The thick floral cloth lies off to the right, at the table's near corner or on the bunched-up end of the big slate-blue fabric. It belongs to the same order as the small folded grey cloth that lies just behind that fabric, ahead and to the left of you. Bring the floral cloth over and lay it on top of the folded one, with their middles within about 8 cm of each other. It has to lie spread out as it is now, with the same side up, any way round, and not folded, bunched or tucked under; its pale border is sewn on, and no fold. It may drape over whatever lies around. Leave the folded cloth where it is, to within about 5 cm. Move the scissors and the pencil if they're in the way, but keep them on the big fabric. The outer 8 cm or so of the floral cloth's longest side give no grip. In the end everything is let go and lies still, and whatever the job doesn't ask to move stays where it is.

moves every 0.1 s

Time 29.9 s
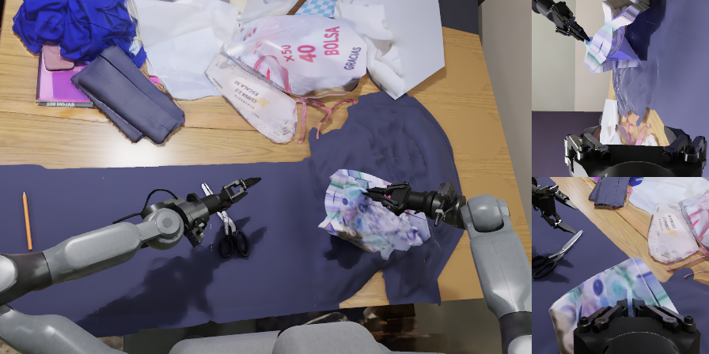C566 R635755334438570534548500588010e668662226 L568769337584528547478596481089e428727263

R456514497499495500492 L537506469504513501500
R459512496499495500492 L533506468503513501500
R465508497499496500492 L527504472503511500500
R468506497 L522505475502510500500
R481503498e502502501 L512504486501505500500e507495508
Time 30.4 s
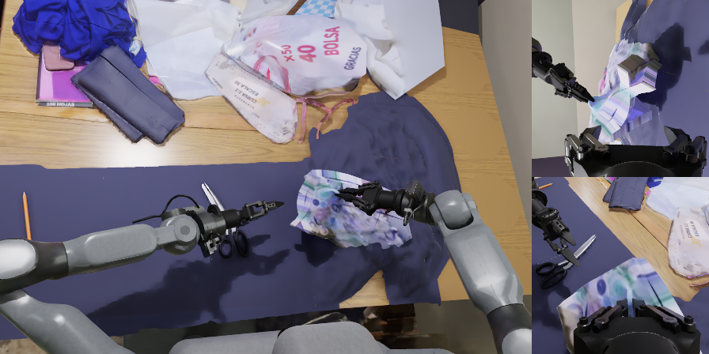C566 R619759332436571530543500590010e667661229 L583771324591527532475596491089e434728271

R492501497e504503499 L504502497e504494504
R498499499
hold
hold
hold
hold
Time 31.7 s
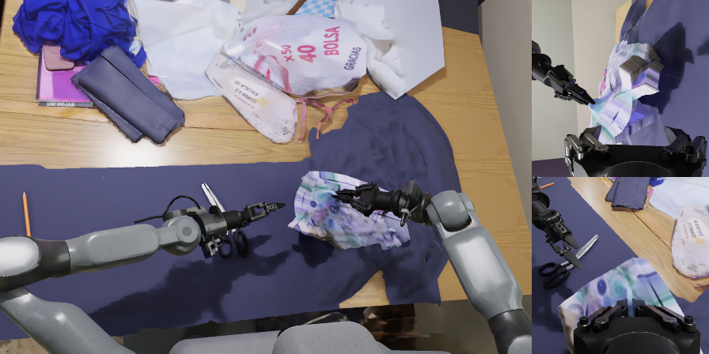C566 R618759332436571529542501591010e673668226 L583771324591527531475596492089e434726272

R499499501e526534492
hold
hold
hold
hold
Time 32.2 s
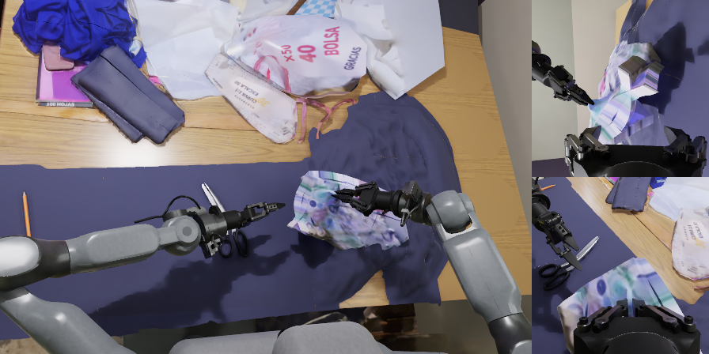C566 R617759332436571529542501591010e678674225 L583771324591527531475596492089e434726272

hold
hold
hold
hold
hold
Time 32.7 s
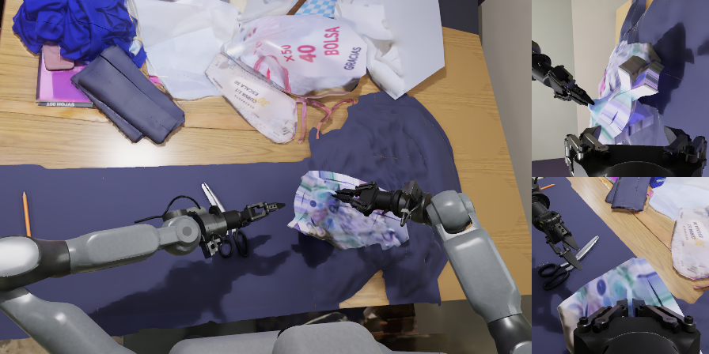C566 R617759332436571529542501591010e679675224 L583771324591527531475596492089e434726272

hold
R498493500
R496485500
R493476501
R493472502
R493474502
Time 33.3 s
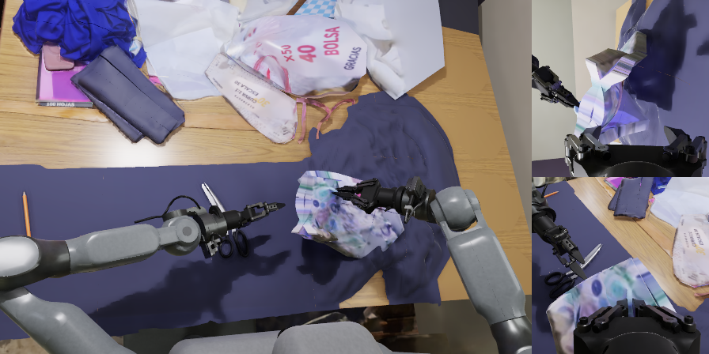C566 R614751331435571529542501591010e678673223 L583771324591527531475596492089e434726272

R495478501
R498487501
R500495501
hold
hold
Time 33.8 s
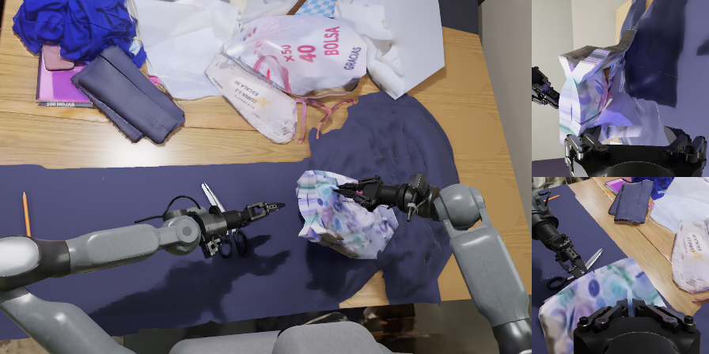C566 R613746332436571529542501591010e676671223 L583771324591527531475596492089e434726272

hold
hold
hold
hold
L507500502501501496460
L515499504502501492460
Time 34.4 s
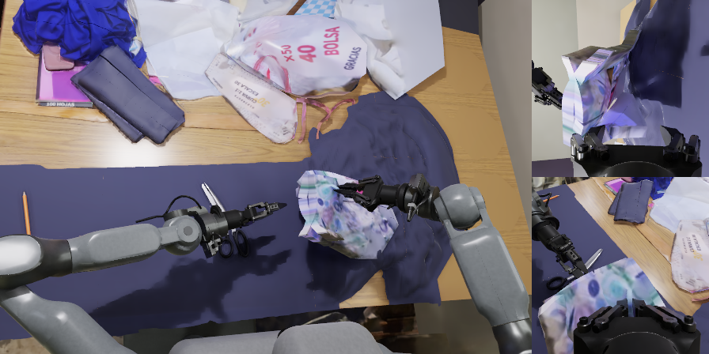C566 R613746332436571529542501591010e676671222 L585770324592522531479598493070e436728273

L518503505502500491460
L518502506502500491460
L519502506502500491460e521505518
L520501507502499492465e524501520
L525504507501500497480
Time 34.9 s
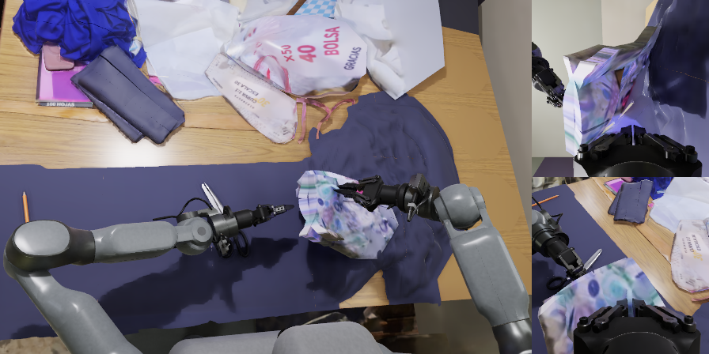C566 R613746332436571529542501591010e676671222 L596770327595506532494600497003e446732282

L528503509501500499495
L530501509
L530501510e532493520
L531500510e534489520
L531500510
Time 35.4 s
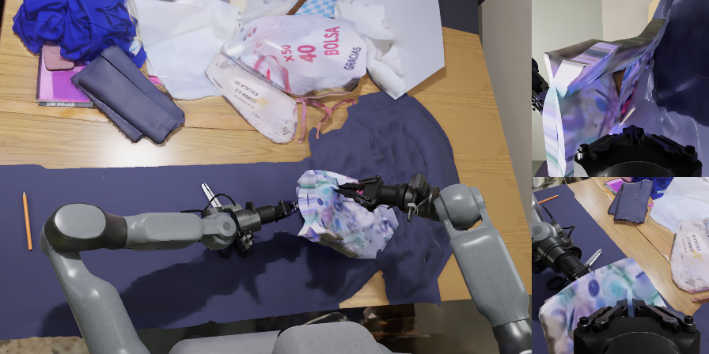C566 R613746332436571529542501591010e676671222 L612770331595505531495600498000e460732292

L517501507
L505500504
L499502503
L499502502
hold
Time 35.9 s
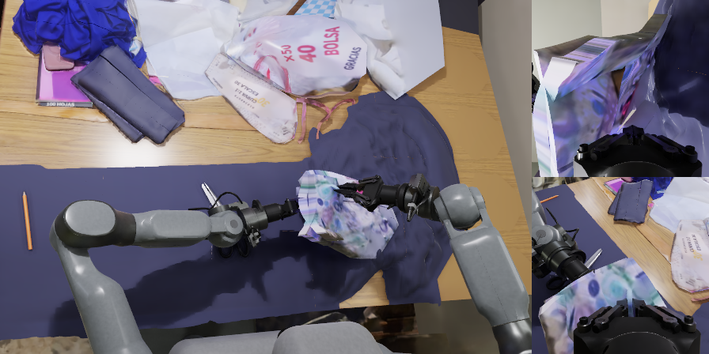C566 R613746332436571529542501591010e676671222 L614770332595505532495600498000e463732294

hold
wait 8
L500499501
L500499503
L499499505
L499499506e504488503
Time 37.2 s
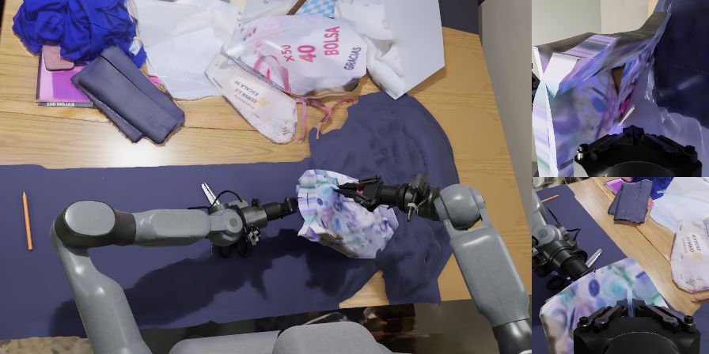C566 R613746332436571529542501591010e676671222 L614771333595506531495600498000e463732294

L500499505e505486503
L501500503
L501500503
L500499504
L500499504
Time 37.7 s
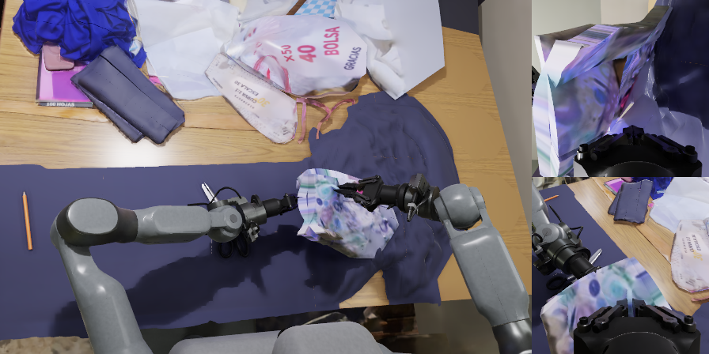C566 R613746332436571529542501591010e676671222 L614770336595506532495600498000e464729294

L501499503
L501498504e504491502
L501498504e504490502
L500499504
L500500504
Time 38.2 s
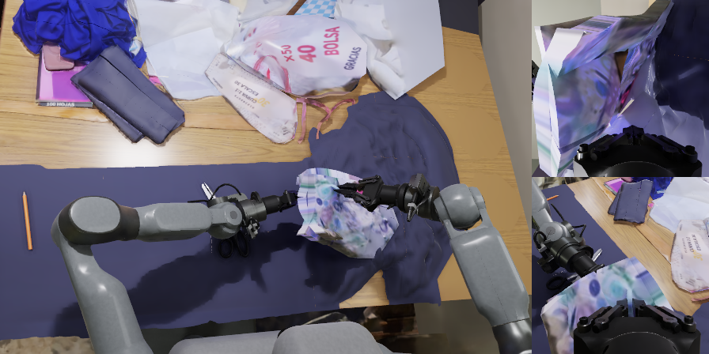C566 R613746332436571529542501591010e676671222 L613770338595506532495600498000e465727295

L501499503
L501499503
L501499504
L501498505
L501498505500500500500
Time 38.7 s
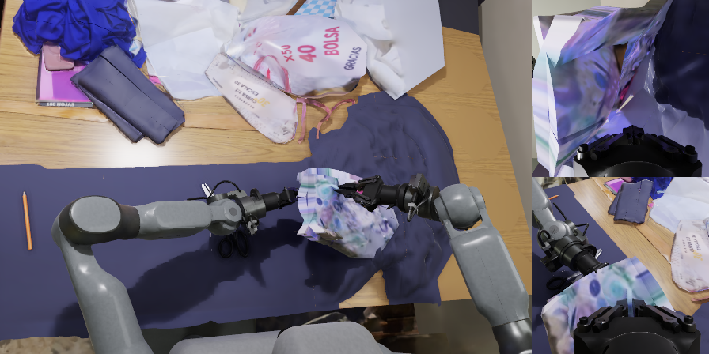C566 R613746332436571529542501591010e676671222 L613770340595506532495600498000e466727295

L501498503
L501498503
L501497503
L501497504
L501497505
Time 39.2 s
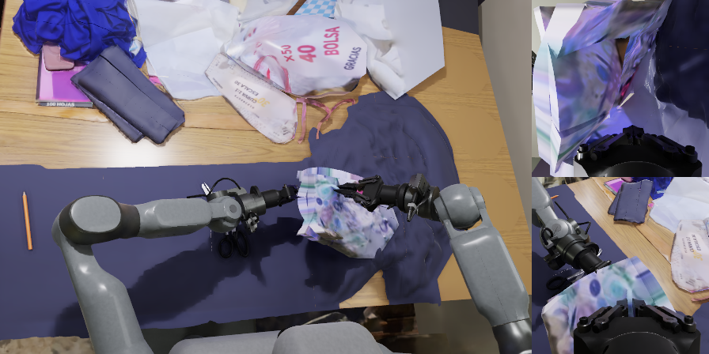C566 R613746332436571529542501591010e676671222 L613770342595506532495600498000e466726295

L501498504
L501497503
L501497503
L501496504
L501496504
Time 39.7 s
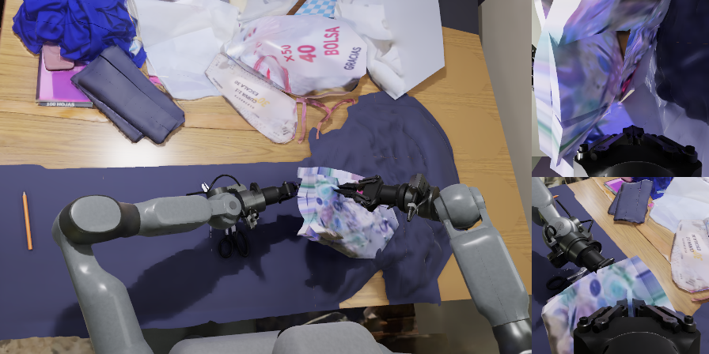C566 R613746332436571529542501591010e676671222 L612769344595506532495600498000e466726295

L501496503
L502496503
L502496503
L501496503
L501496504
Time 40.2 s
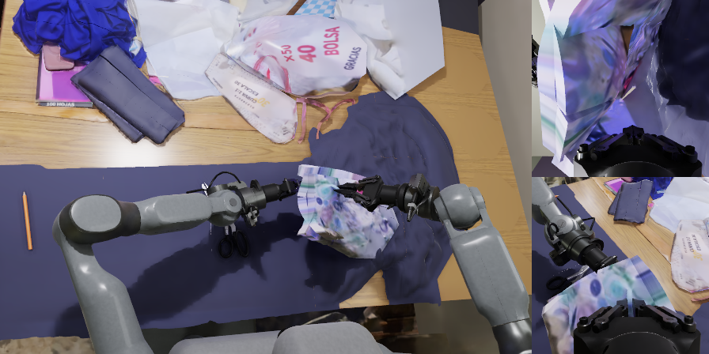C566 R613746332436571529542501591010e676671222 L612768346595506532495600498000e466725295

L501496503
L501496503
L501496503
L501495504
L501495504
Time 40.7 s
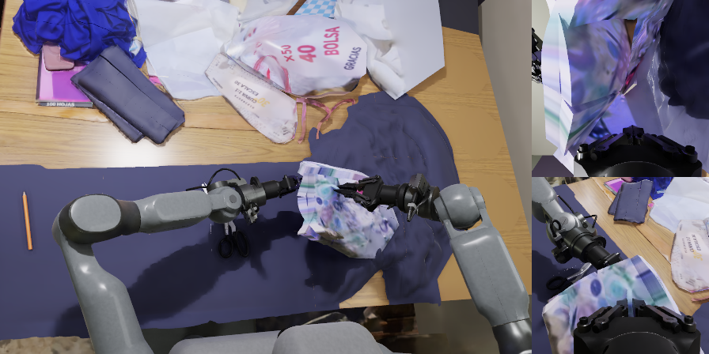C566 R613746332436571529542501591010e676671222 L612767348595506532494600498000e466725295

L502496503
L502496503
L502495503
L501495504
L501495504
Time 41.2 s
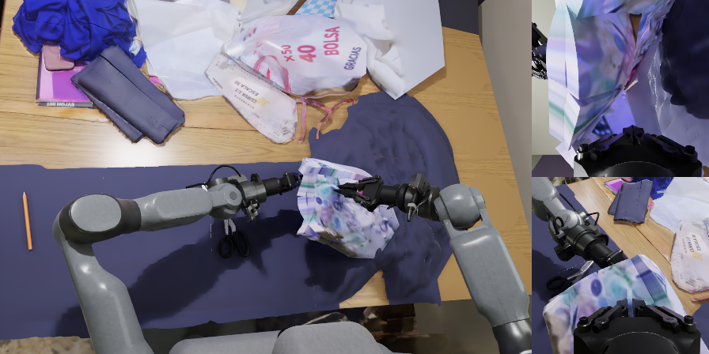C566 R613746332436571529542501591010e676671222 L612766350595506532494600498000e466724295

L501496503
L502495502
L502495502
L502494503
L502494503
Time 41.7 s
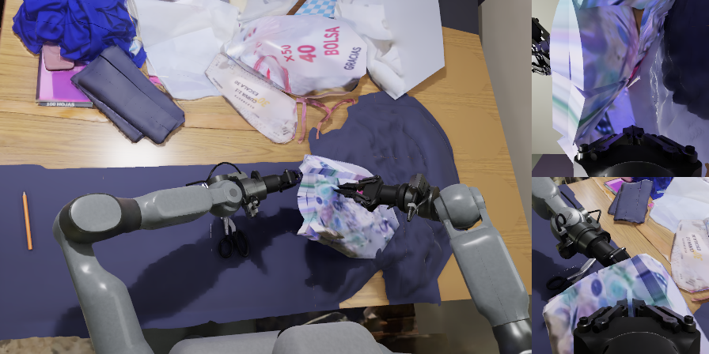C566 R613746332436571529542501591010e676671222 L612765351595506532494600497000e466724295

L502495502
L502494502
L502494502
L502493502
L503493502
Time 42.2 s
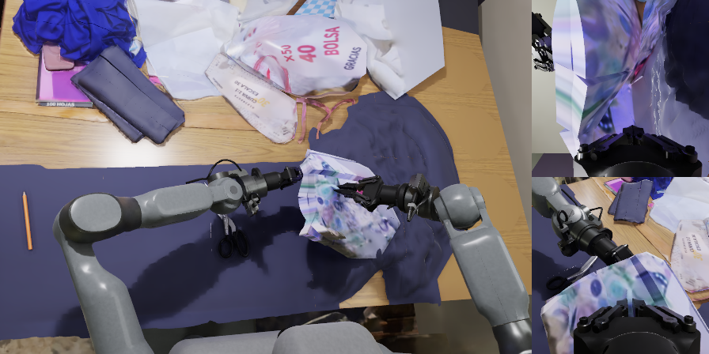C566 R613746332436571529542501591010e676671222 L612763353594506532494600497000e467723295

L503494501e499503500
L503494501e499503500
L502495501
L501495503
L501494503
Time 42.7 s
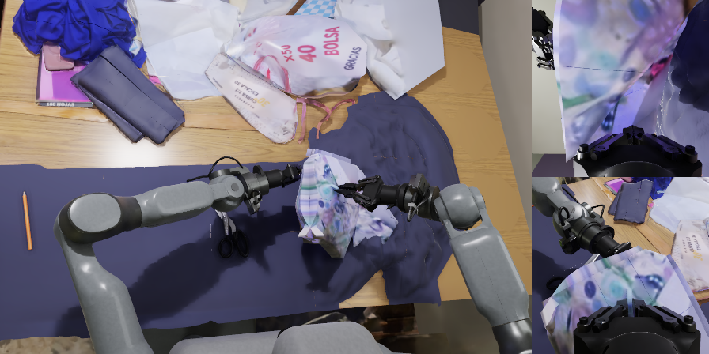C566 R613746332436571529542501591010e676671222 L613762354595506532494600498000e467723295

L501494502
L501494502
L502494502
L502493503
L502492503
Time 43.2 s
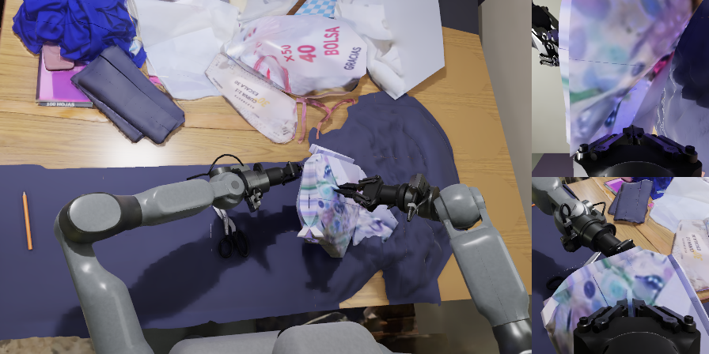C566 R613746332436571529542501591010e676671222 L612760355595506532494600497000e467723295

L502493502
L502493502
L502493502e499503500
L502492503e499503500
L501493503
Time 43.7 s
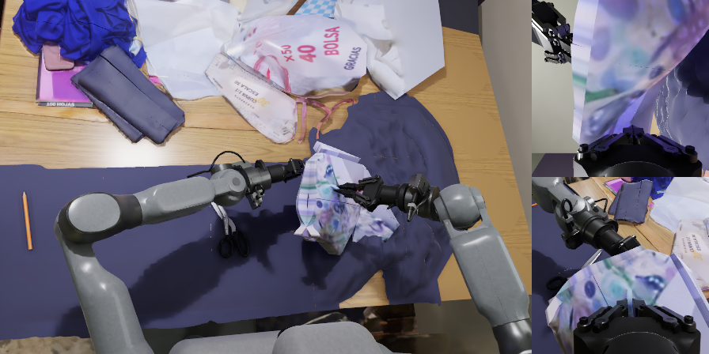C566 R613746332436571529542501591010e676671222 L613758356595506532494600497000e467723295

L501496502
L501497501
L501497500
L501497500
L501497500
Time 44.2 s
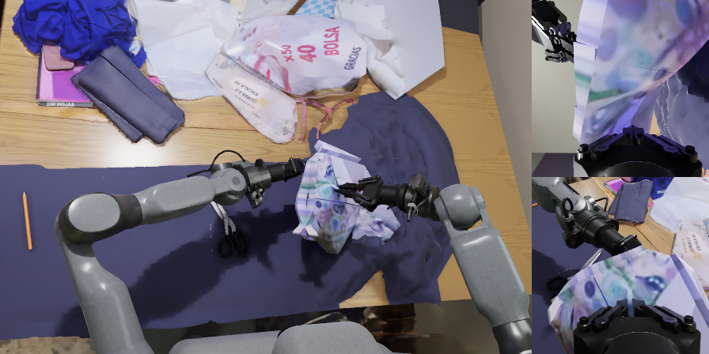C566 R613746332436571529542501591010e676671222 L613757357595506532494600498000e467723295

L501498500
L501498500
hold
hold
hold
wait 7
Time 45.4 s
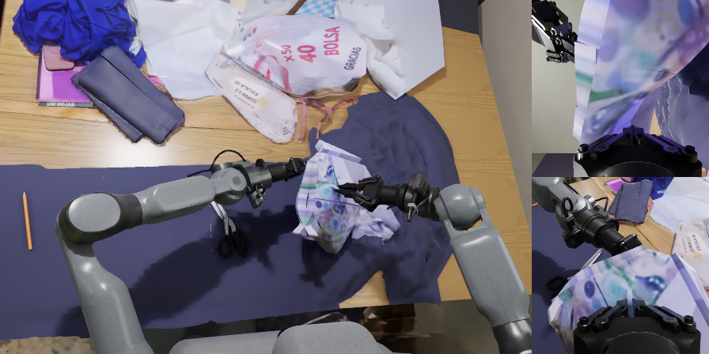C566 R613746332436571529542501591010e676671222 L613757357595506532494600498000e466723295

R500496500 L486500497500499499500
R501493500 L472500493501499497500
R501488501 L465502490501500497500
R501485501501501500492 L466505487500501498500
R501481501 L469502485502501496540
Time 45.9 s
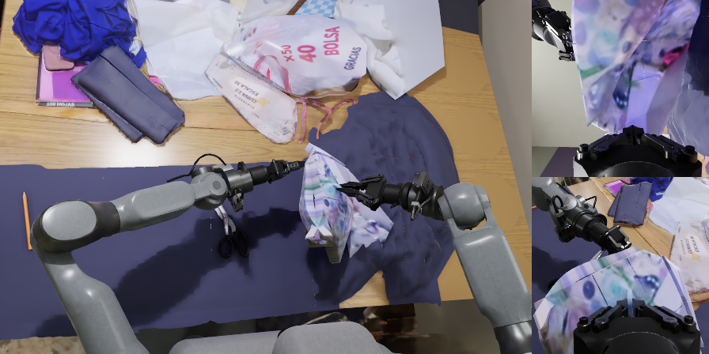C566 R613743332436571530543501590010e675670222 L601755354594501533499600500000e456723290

R501480501 L472500485504502493540
R501478502501500501492 L478498484507504490540
R502478502 L481493485510505488540
R502478502501501501492 L483491487511505487540
R501478502 L482491489511505487538
